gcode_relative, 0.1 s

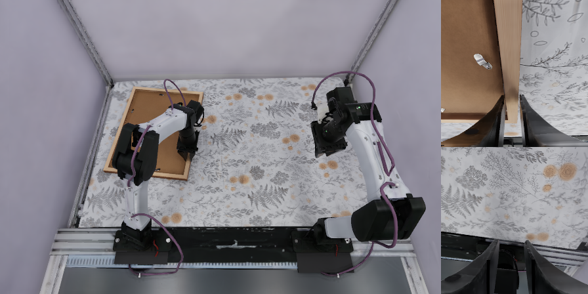R 245 -291 204, 25 5 -97, 19 -98 0, 30. L 317 167 28, 1 2 -100, -11 -99 -3, 15. Camera -158 19 959, 49 2 -87, 1 -100 -2

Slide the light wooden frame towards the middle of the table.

T1 G91 G1 X0.0 Y0.0 Z0.0 A0.0 B0.0 C0.0 S29.9
T2 G91 G1 X-6.8 Y-9.1 Z0.0 A0.0 B-0.1 C0.2 S0.0
